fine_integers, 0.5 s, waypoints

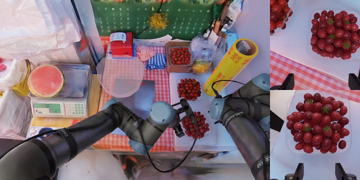R 366 -399 97, -10 27 -96, 94 34 0, 56. L 334 -209 114, 16 -38 -91, -92 -39 0, 88. Camera 76 -8 979, 44 -1 -90, 0 -100 1
36645,-39937,9684,-16604,-23666,-2506,5578,33423,-20932,11368,23891,-15801,5156,8759

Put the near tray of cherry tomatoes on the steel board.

36660,-39939,9648,-16747,-23592,-2399,5620,30629,-22741,9768,23713,-16062,5061,8760
